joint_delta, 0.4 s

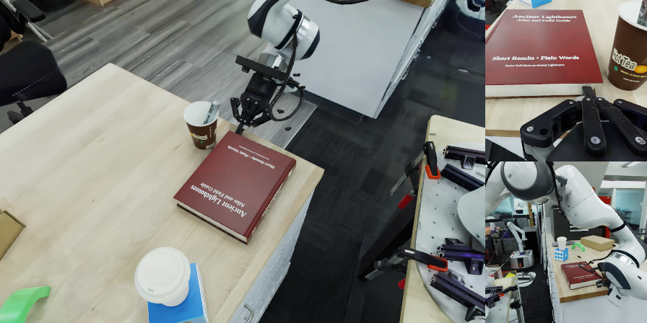R joints -17 50 -3 -96 65 107 34, 618 -14 27, 11 85 -51, 99 -13 0, 0. Camera 375 510 659, 24 -55 -80, -91 -40 0

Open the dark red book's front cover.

R504458504467500493510499
